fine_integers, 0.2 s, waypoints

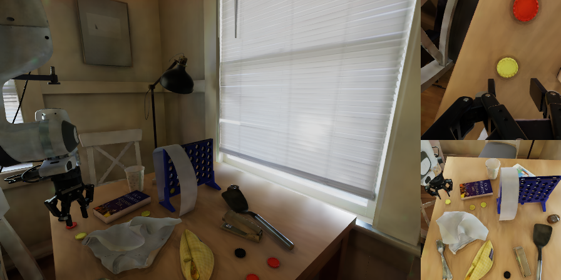R 304 207 67, 3 -11 -99, 95 30 -1, 45. Camera 181 -517 461, 69 69 -23, 70 -71 -1
30355,20719,6730,18004,24669,-1114,4535

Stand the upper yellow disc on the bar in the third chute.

30277,21124,5091,19345,23664,-1068,4536
